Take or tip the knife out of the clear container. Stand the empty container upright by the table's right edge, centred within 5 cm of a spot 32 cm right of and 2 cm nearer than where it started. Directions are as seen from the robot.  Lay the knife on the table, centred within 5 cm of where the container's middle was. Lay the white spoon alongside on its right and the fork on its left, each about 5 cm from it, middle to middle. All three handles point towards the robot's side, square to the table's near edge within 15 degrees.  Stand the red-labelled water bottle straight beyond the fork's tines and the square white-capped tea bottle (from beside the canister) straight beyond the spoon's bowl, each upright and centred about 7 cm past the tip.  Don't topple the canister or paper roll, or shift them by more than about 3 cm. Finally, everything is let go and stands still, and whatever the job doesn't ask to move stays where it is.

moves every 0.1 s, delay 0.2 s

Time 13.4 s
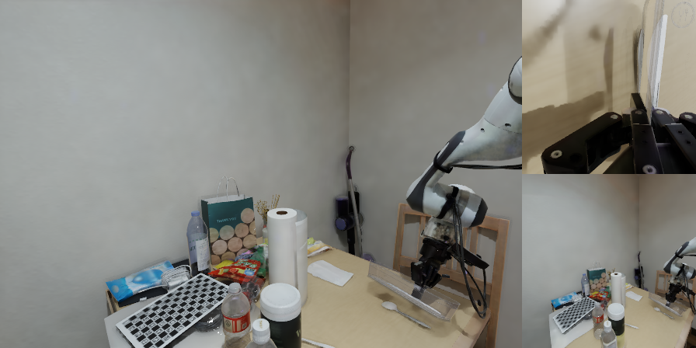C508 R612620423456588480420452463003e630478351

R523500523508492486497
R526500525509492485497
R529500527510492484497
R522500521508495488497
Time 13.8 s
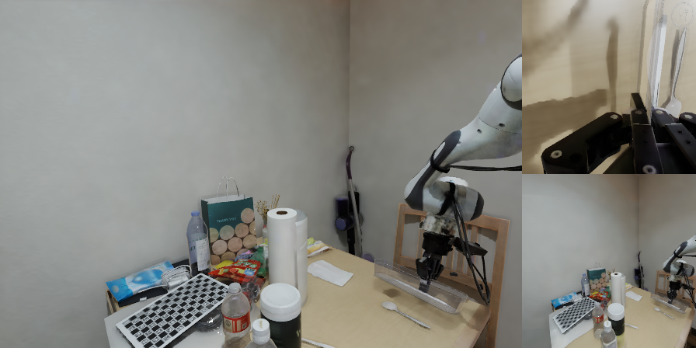C508 R620619428469593483419464454003e628479352

R521503521508495489497
R520506520508495489497
R516506517506496491497
R511511514505497493497
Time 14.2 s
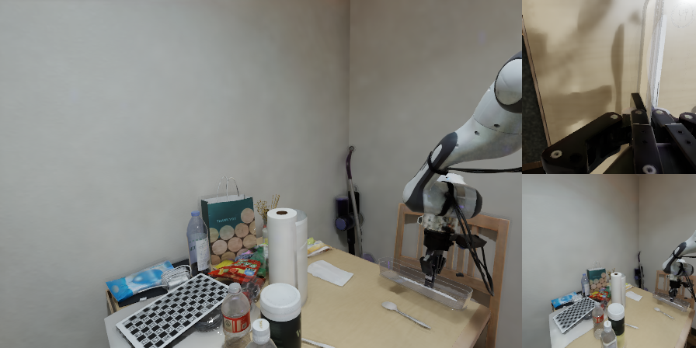C508 R629619434482598489418479446003e625479352

R507514512504498494497
R506516511504498495497
R504514509503499496497
R501512508502499497497
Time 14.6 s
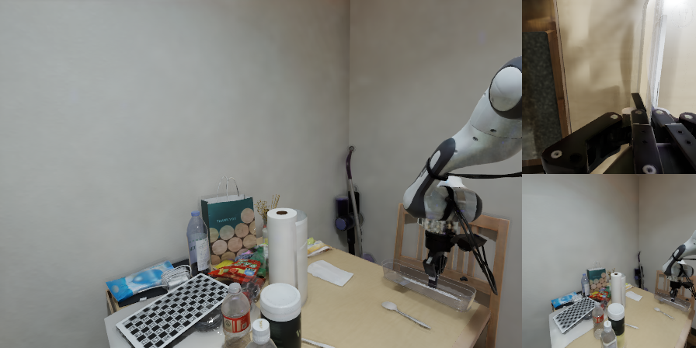C508 R633622437489599493419487443003e624481353

R499510507
R498509507
R498509506
R498508505
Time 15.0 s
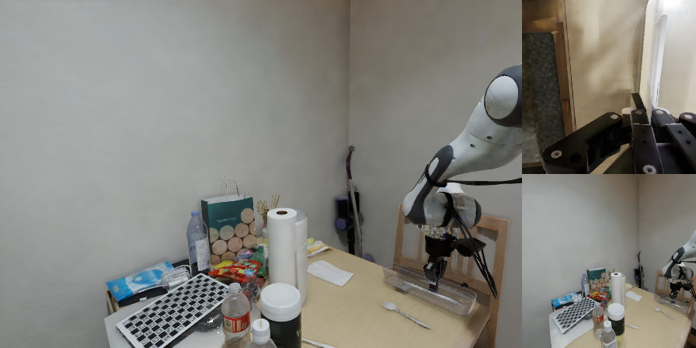C508 R635626438491599494419489442003e624484355

R498507505
R497506505
R497505505
R497503505
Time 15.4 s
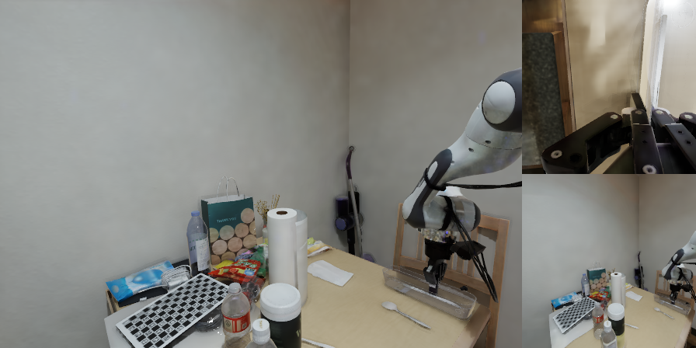C508 R635629438491599493419489442003e624485356

R497503505
R497502504
R497502504
R497502504
R497502504
R497502503
R498502502
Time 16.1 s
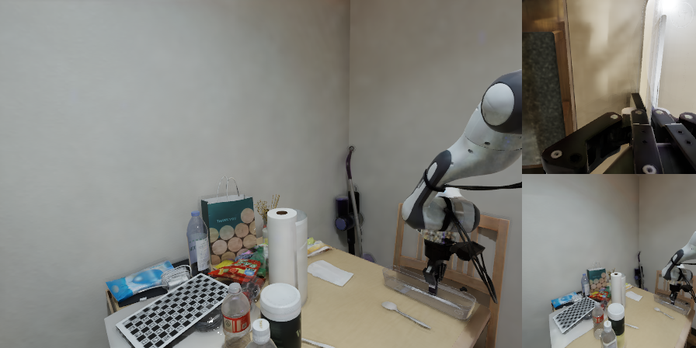C508 R635629439492599494419490442003e624486356

R499502501
hold
hold
hold
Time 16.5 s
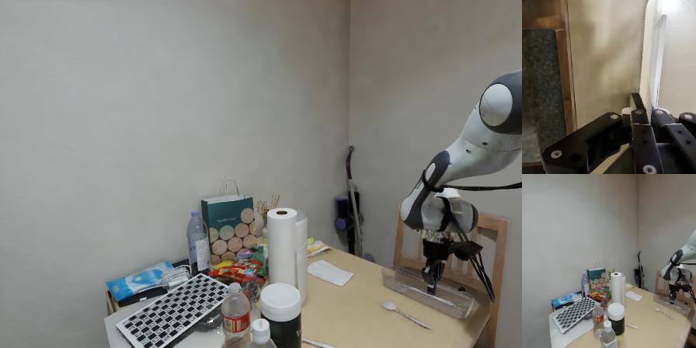C508 R634629439492600495420491441003e623486356

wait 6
R500503500
R500504500
R500504500
R500504500
R500504500
R500504500
R500504500
R500504500
R500504500
R500504500
R500504500
R500504500
R500504500
R500504500
R500504500
R500503500
R500503500
R500503500500500500522
R500503500500500500522
R500503500500500500520
